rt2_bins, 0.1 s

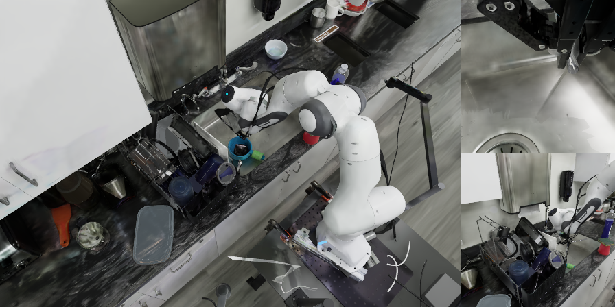R 598 -180 172, -12 -50 -86, -95 32 -5, 10. Camera 49 510 1491, 34 -31 -89, -67 -74 0

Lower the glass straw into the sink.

0 129 127 121 128 128 129 255
